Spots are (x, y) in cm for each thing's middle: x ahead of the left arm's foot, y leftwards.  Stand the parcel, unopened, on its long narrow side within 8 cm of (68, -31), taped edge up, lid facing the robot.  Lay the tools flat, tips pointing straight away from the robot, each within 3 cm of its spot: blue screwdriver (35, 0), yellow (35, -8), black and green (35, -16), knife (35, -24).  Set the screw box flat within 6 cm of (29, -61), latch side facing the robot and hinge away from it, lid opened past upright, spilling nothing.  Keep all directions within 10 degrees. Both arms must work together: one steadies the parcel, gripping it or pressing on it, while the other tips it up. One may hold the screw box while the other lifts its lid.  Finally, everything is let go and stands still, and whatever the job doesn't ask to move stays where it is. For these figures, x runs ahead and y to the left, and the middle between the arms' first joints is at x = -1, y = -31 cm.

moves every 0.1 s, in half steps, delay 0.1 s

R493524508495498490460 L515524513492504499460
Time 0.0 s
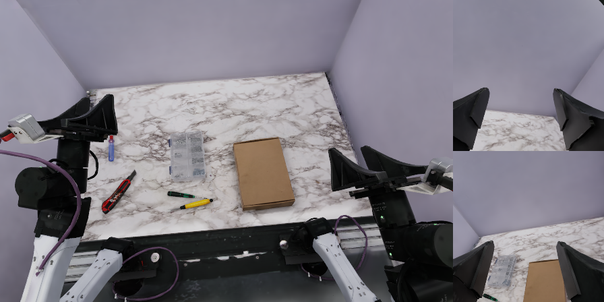C561 R561612317482479596591533525081 L427608347507456589584455471081

R487546517488496477460 L528548524484508499460
R489546517488496477460 L528548524484508499460
R485554513486492471460 L536560531480508500460
R483558513487490467463 L536562529478506500463
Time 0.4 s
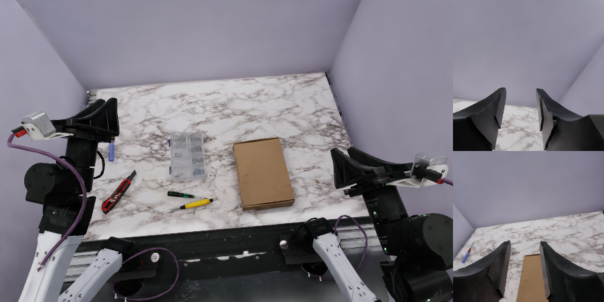C561 R560618319480486597593528523028 L430613350511461592584454471028

R483548511490490473481 L531546520484506499481
R481556511488488469500 L533552521482506501500
R481556509489486467500 L535556521480504500500
R486544505492488471500 L531544514484504499500
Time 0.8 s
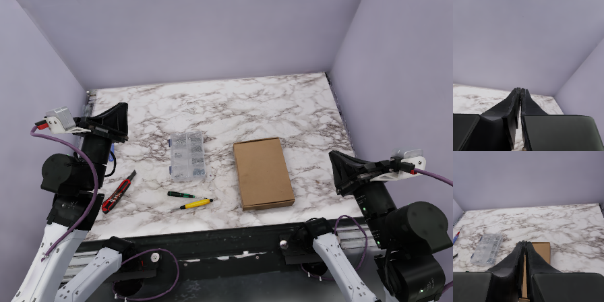C561 R558626322475496597595518525000 L436622354515471595583452472000

R483552507490486469500 L537552515482506501500
R481556507488484469500 L537558515482504501500
R484546505490486473500 L529544510486504499500
R484552505488484471500 L537552509484506501500
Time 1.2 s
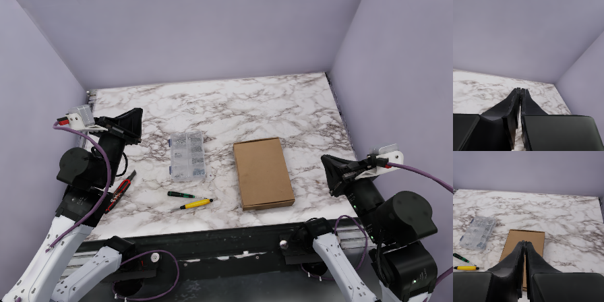C561 R555634324470507595595507530000 L443631357519481596583451474000

R483556507488482469500 L537554511482504503500
R485548509490486473500 L532542506486504501500
R483556509488482471500 L540548505484506503500
R483556509488480471500 L538550503486504503500
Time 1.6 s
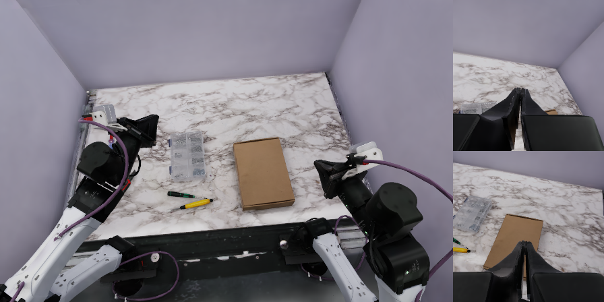C561 R554642325465517592593498536000 L449641359524493597584451476000

R486544505492482475500 L534538501488504501500
R484552505490480473500 L540550501486504505500
R482554505490476471500 L540552501484502505500
R484544503492480477500 L532538498490502503500
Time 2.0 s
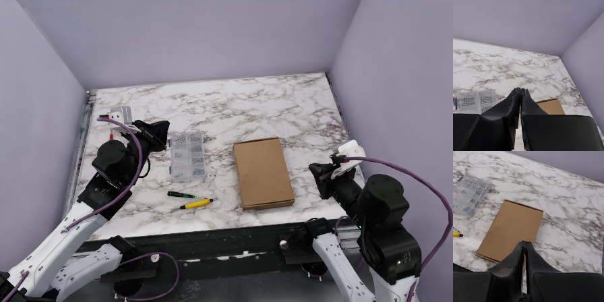C561 R552650326462527588590489543000 L456649360527501596585452477000

R482550503490476475500 L536548497486504505500
R482552501488474475500 L538552497485502507500
R484544501492478479500 L533538494490502503500
R482550499490476477500 L541548493487504507500
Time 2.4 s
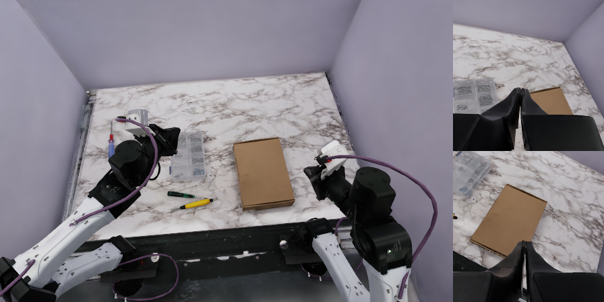C561 R551658327458538582584482551000 L462657359530511595586455477000

R480552498490472477500 L539552491487502509500
R488542499492478479500 L533536492490502505500
R496548504492482477500 L539544489487502507500
R494550502490478477500 L539548489487502509500
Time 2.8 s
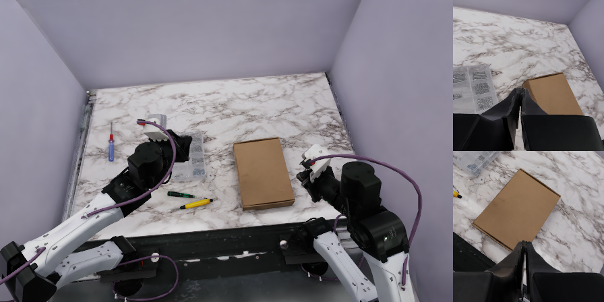C561 R547665326451548573574479563000 L469666358533520592588458477000

R490542497493478481500 L533536489491500507500
R486546495489474483500 L539542485491502509500
R484548495489470483500 L537544485491502511500
R485538493491474487500 L529532488493500508500
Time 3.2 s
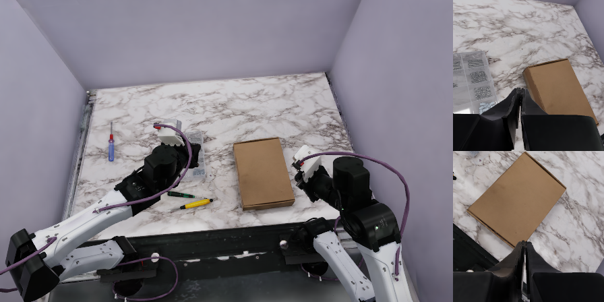C561 R547672327451557566567476570000 L476674355535528589590463477000

R494550500487476485500 L535540483491502511500
R504554504487480485500 L538542481491502511500
R506546504489484487500 L531526482495500508500
R508554505485484489500 L538532481493502512500
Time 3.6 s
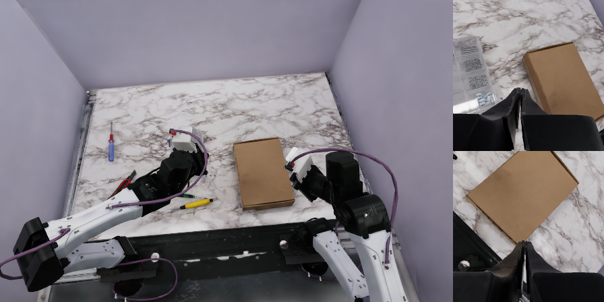C561 R547680328452566558560476577000 L482683352536537586592469475000

R506554504485480491500 L540530479495502512500
R506544502486484495500 L533516485497500508500
R508550505484484497500 L540518479497502510500
R508552505482480501500 L544512479499500510500
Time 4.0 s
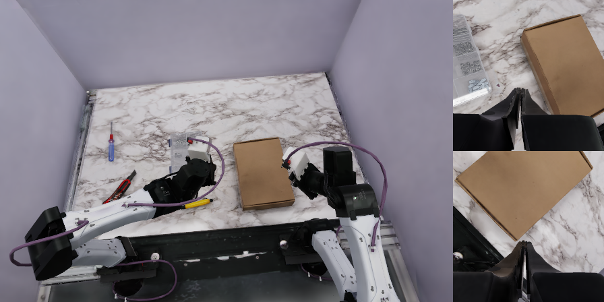C561 R550688330454574550556480581000 L487694347535546582593477472000

R504544500486482503500 L539498487502500506500
R508548503483482507500 L546504479501502508500
R508548505485480511500 L544508477503502510500
R506538502489484513500 L539496483504500506500
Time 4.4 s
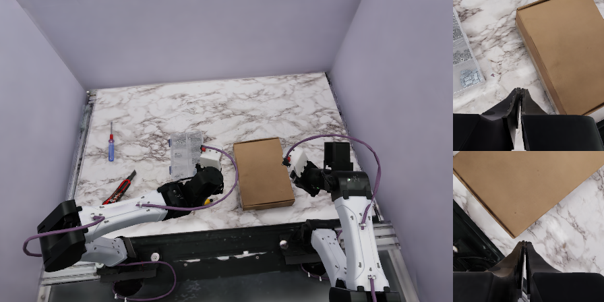C561 R553696332454579540553489584000 L492701342534552578594485469000

R506536504491484517500 L544500479503502508500
R502532506492484521500 L537498483505498508500
R505528508494486524500 L539494483505498508500
R498518502498488520500 L533488487506498504500
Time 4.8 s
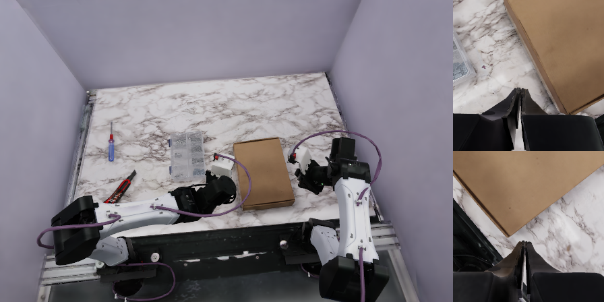C561 R558704335449580531551499586000 L497707337533556576593494465000

R494510502502488520500 L525486492506498502500
R490504501504490520500 L520480498508496501500
R494504504502494522500 L524480496508496501500
R492504501500496522500 L527482494506498500500
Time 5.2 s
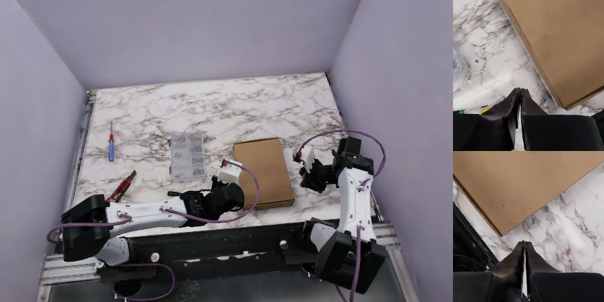C561 R560707337444578529549503587000 L499710334531559575593499462000

R490502499502496522500 L524480496506496498500
R490500497502496520500 L522478500506496496500
R490500497502496520500 L522476500506496496500
R488498497500496520500 L524476498508496497500
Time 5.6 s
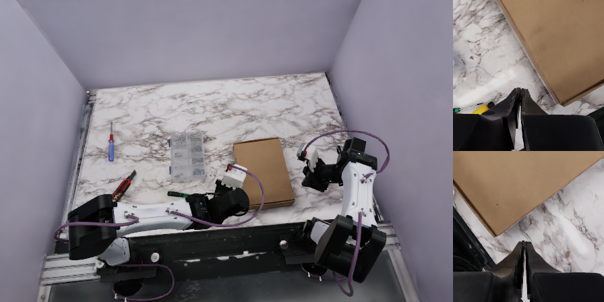C561 R562709338441575529549505587000 L501712332530560574592502461000

R486496497501498518500 L522474500508496497500
R482492495501498516500 L520472504508496495500
R482488495503498514500 L517468509506494494500
R482488495503498514500 L515466511507494492500
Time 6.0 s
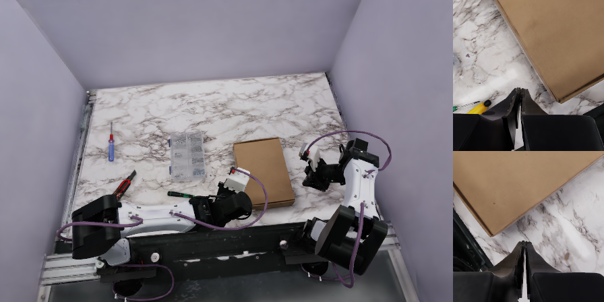C561 R563710339438574528548507587000 L502714330530561574591504460000

R482488495501500512500 L515466511507494492500
R483488493501500512500 L513468511507494492500
R483488493501500512500 L513470509507494492500
R487492493499500508500 L508480507504496494500
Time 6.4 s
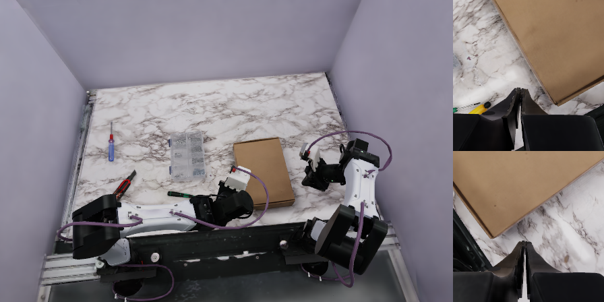C561 R562710339436572529548507588000 L503711331530559575592503461000

R492494495 L502492502
R496496496
hold
hold
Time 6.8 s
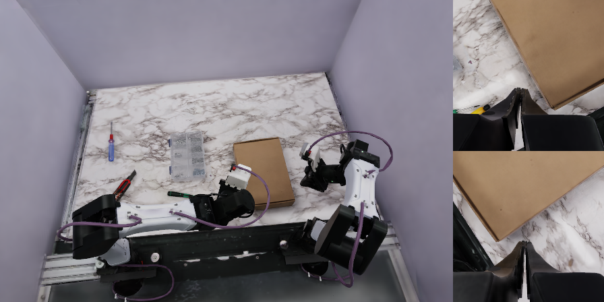C561 R561709338434569528548509587000 L504709332529557577593503463000

hold
hold
hold
R500526500 L500522498
R496548498 L502544500
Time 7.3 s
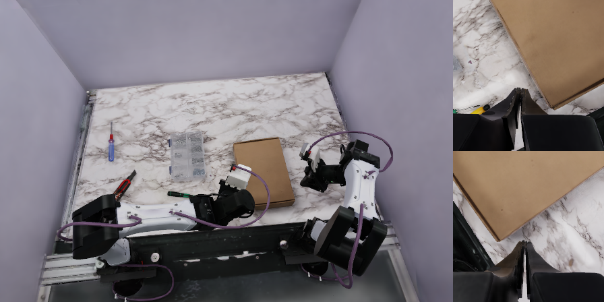C561 R560709338434569529548509588000 L504709332529557577593502463000

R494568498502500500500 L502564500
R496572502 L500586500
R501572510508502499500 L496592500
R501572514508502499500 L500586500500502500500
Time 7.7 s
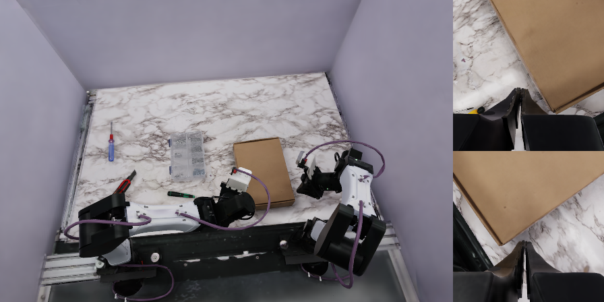C561 R559718334433569527547512587000 L504717332529558576593503462000

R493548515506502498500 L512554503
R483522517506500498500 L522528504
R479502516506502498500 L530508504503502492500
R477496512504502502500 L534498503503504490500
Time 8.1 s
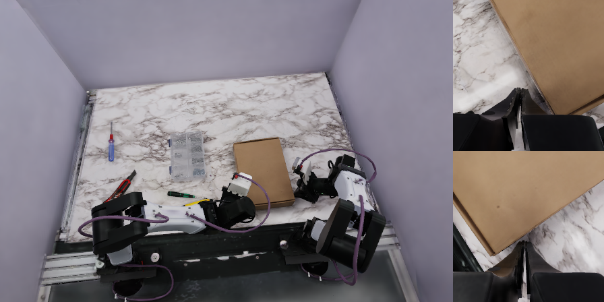C561 R557725334433569527547511588000 L505725332528558576593504462000

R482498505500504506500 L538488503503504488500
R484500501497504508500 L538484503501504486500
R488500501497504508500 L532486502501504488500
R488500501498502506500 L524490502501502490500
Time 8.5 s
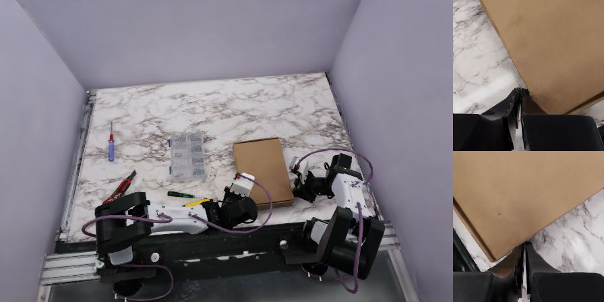C561 R555725335433569529547510588000 L508725332530557576592502462000

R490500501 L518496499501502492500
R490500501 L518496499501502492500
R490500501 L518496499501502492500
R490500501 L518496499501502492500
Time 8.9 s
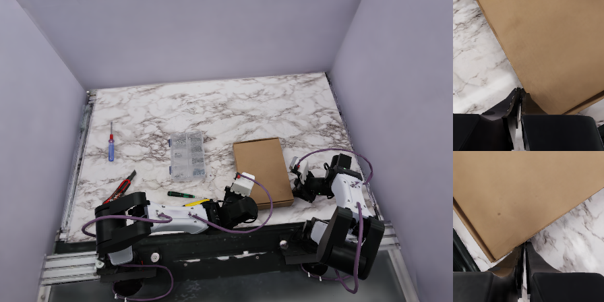C561 R555725335433568529548510587000 L508724332531557577592502462000

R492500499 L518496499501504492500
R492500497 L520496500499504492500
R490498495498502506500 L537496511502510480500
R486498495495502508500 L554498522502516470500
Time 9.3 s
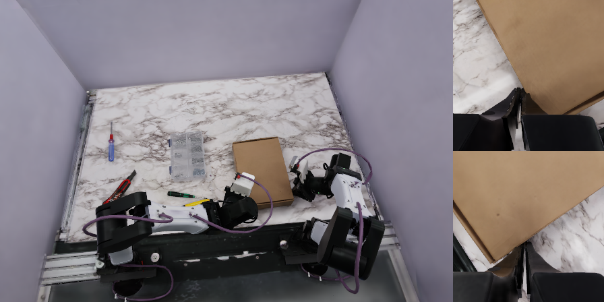C561 R555725336433568530548509587000 L508724333530556577593502463000

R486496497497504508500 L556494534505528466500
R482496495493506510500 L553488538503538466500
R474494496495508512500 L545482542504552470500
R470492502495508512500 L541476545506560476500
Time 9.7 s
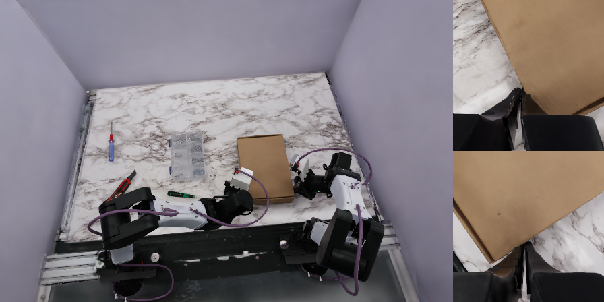C561 R556725338436569534551505586000 L509726340536551578591498459000

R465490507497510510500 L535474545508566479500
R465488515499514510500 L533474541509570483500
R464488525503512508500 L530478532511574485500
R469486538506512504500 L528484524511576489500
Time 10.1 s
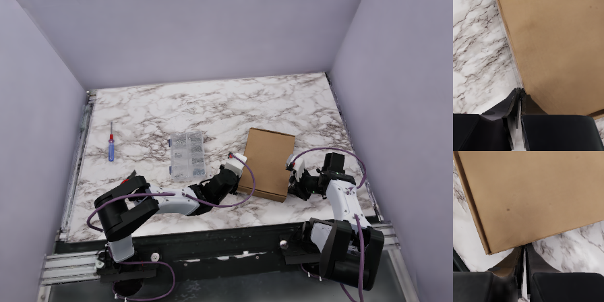C561 R551725338435568534553508584000 L507724354551547572583495445000

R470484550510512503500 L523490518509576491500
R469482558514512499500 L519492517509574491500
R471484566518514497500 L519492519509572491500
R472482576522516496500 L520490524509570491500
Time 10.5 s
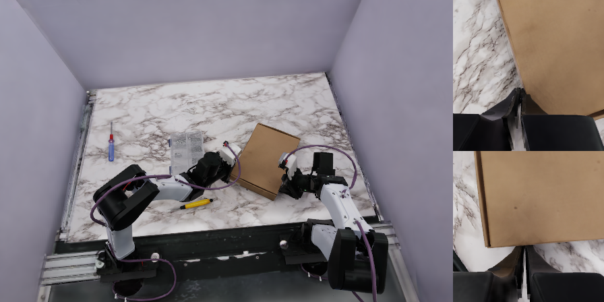C561 R544725339433567533554512583000 L505725364566544561569495428000

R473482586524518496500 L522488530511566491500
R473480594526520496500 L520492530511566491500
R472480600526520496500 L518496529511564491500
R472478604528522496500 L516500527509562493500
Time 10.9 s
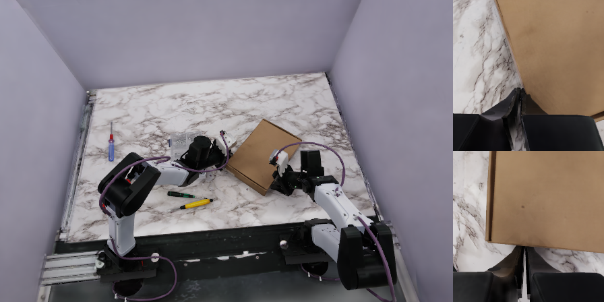C561 R537726343433567534555513583000 L504725375578539549554498416000

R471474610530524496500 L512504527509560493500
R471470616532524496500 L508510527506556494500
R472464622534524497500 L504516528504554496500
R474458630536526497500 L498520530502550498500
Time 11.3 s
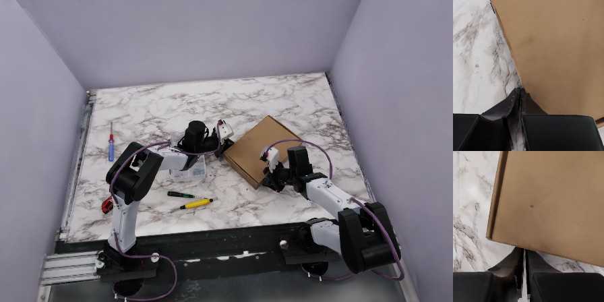C561 R530729347435567535557514581000 L505724387589530535536503407000

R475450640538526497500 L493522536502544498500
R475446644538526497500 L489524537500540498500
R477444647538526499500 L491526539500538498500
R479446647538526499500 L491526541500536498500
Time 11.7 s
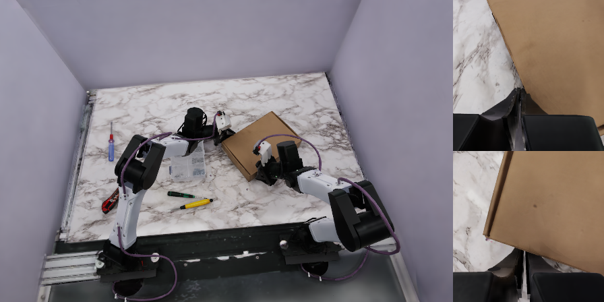C561 R525730355437567538560513579000 L506724399594525523521511403000

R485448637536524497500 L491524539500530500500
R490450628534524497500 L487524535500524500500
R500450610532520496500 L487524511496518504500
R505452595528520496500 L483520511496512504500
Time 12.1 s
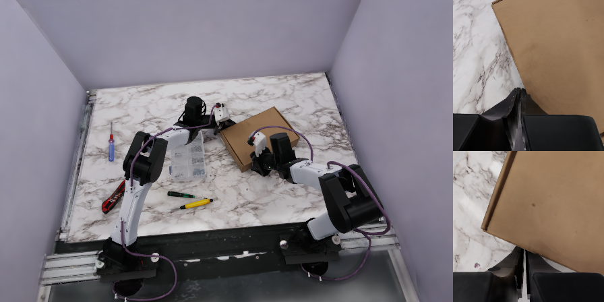C561 R521729364438566542564511576000 L507724410597520515511519402000

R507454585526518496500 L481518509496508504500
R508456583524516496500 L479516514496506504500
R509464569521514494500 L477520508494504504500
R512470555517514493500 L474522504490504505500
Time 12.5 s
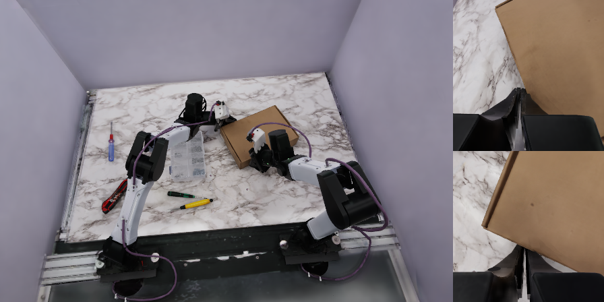C561 R520728367439566544565510575000 L507723413597519514509523403000

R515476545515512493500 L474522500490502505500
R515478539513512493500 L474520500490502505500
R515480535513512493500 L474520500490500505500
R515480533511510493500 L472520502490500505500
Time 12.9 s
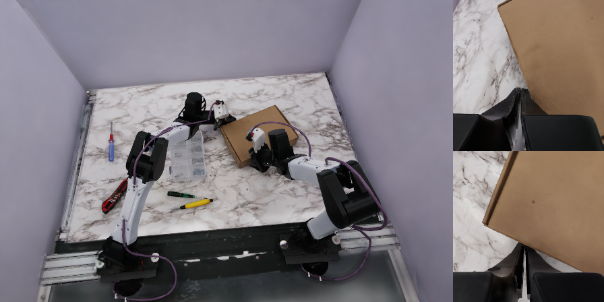C561 R520729366439567543565511575000 L507723414597519514509524403000

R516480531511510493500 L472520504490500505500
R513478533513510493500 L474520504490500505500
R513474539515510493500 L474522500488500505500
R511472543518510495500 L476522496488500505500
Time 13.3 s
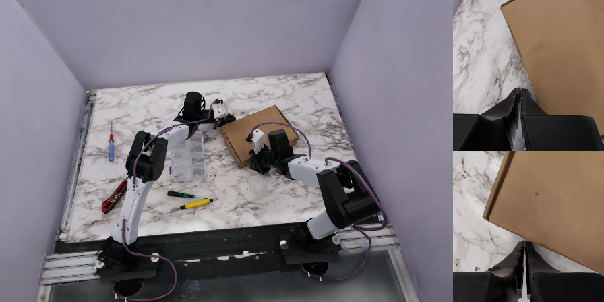C561 R520730364440569540565513575000 L506723415597519515510525404000

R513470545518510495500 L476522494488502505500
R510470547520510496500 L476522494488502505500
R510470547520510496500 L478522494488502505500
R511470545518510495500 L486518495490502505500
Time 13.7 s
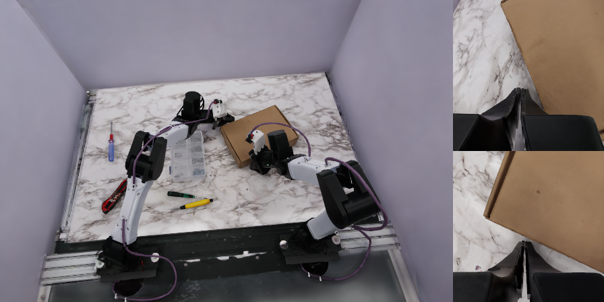C561 R521730364440569540565513574000 L505724416597520514510523403000

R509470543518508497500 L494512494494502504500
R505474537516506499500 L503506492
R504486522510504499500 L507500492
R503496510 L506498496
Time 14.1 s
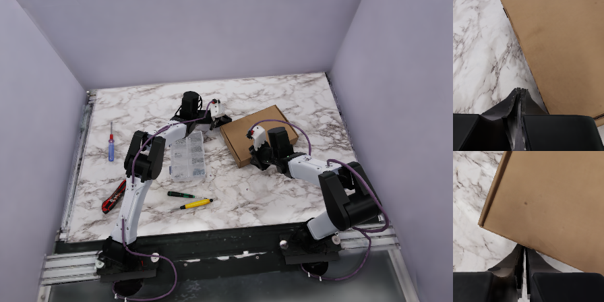C561 R521727368442567546568508573000 L503726415597522513509520402000

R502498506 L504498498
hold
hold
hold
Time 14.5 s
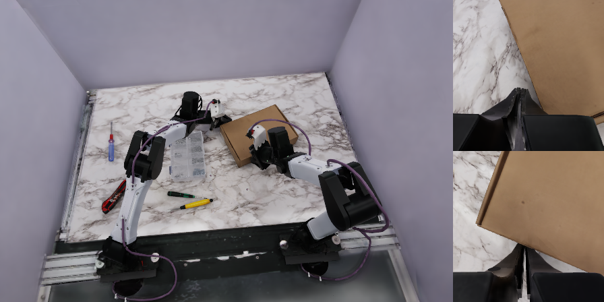C561 R521726369443567548569506572000 L502726415597522513509520402000

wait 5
R510500479 L493494517
R517496461 L483492537
R520482453 L481478541
R522480448 L479472533
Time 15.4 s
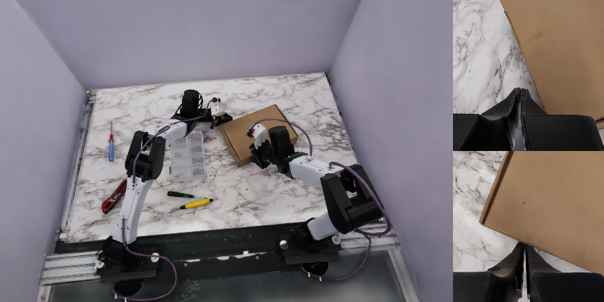C561 R521723370442564550568504573000 L503724418597521513508522403000

R522474452488498497500 L479470516492498501500
R519472455482498495500 L485464507492500501500
R522464472480494494500 L492462499492498503500
R521448494486490499500 L494454498492498503500
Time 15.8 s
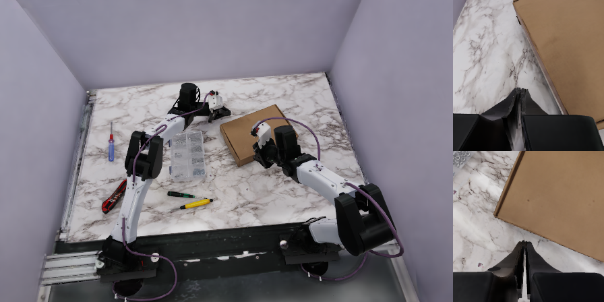C561 R523714367442562553568502573000 L501720421597521513509522403000

R533466517488488501500 L492444495491490507500
R540494525486484501500 L492428495491484509500
R542520531484482501500 L491418491493478512500
R537536535482478503500 L487410485493474512500
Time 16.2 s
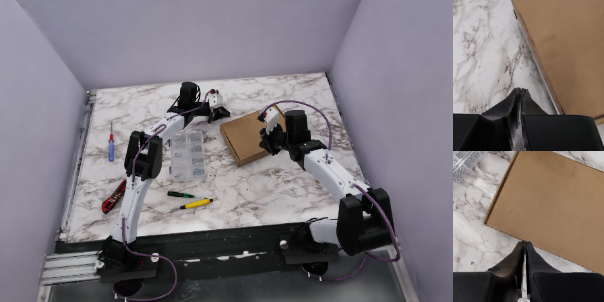C561 R529703376441560554568500573000 L500720421596525514511516402000

R533536537486476505500 L486424471491474513500
R531526541489476507500 L487444463487472513500
R531520544491476509500 L485468459485472515500
R529518544491476509500 L483482457483470515500
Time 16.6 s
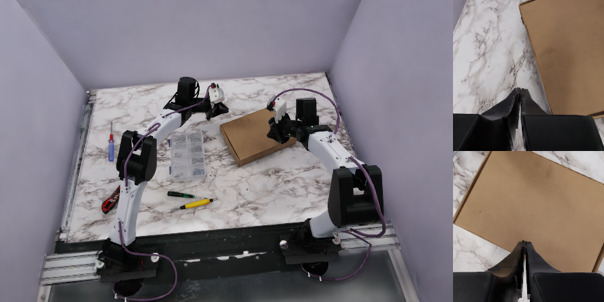C561 R537705387439560551564501577000 L499711417593531522519515403000

R529522544489474511500 L481484458483470517500
R527524540489476511500 L479480460485470515500
R527526538487476511500 L479476460487470515500
R527526534487476513500 L477476458487470515500
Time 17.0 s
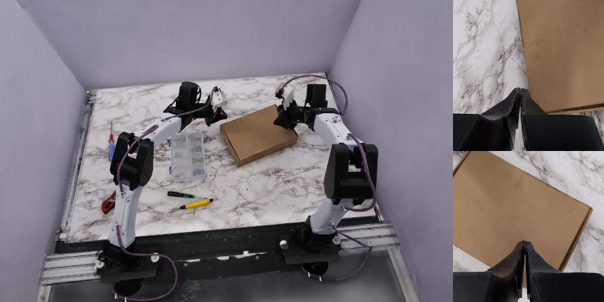C561 R544704400434558548558499581000 L497712411587540529528509404000

R525524536487476513500 L477480458487468515500
R527526534487478515500 L477484458487468515500
R526528532485478515500 L477492458487468515500
R524530530483478515500 L477496460487468515500
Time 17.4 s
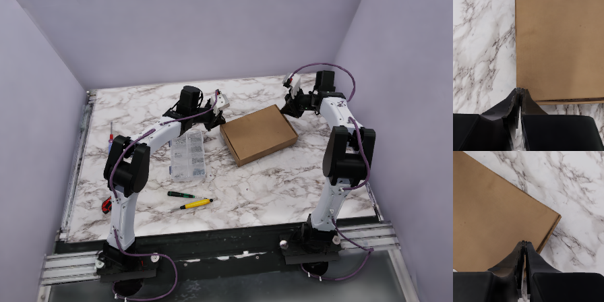C561 R552704413431556545552496585000 L496712405581547535537506407000

R510528507481482515500 L478494472491474509500
R506536498481484517500 L478494474491476509500
R501540490479484516500 L478494476493478510500
R504538500481484517500 L480492476493478510500
